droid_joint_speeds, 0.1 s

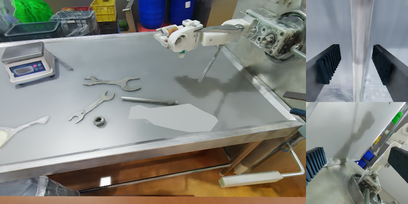R joints 75 33 -100 -126 -42 12 29, 418 -503 178, 79 37 -48, 15 65 74, 88. L joints -51 -75 52 -99 145 -74 -66, 64 630 -327, 1 0 -100, -98 -19 -1, 46. Torso joints 98. Base. Camera 60 -1 567, 69 0 -73, 0 -100 0

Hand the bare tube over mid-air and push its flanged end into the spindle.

[0.00, 0.00, 0.00, 0.00, 0.00, 0.00, 0.00, 0.00, 0.25, 0.18, -0.27, -0.69, -0.25, -0.52, -0.12, 0.48, 0.000, 0.000, 0.000, 0.00]
